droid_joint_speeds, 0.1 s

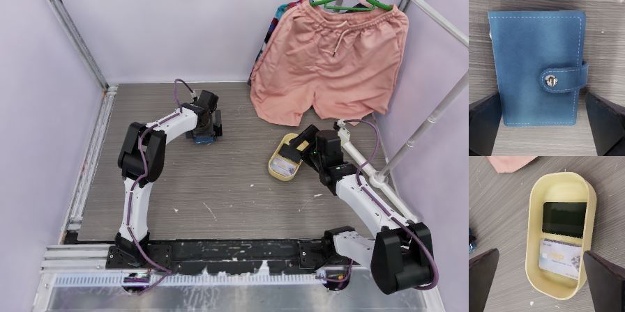R joints 12 62 34 -7 8 49, 320 -233 125, 81 3 -58, -37 -74 -56, 90. L joints -26 127 95 -33 -15 -26, 457 112 18, 48 4 -88, 7 -100 -1, 84. Camera -175 -11 949, 50 1 -87, -1 -100 -2

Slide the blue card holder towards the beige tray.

[0.00, 0.00, 0.00, 0.00, 0.00, 0.00, 0.00, 0.00, 0.00, 0.00, 0.00, 0.00, 0.00, 0.22]
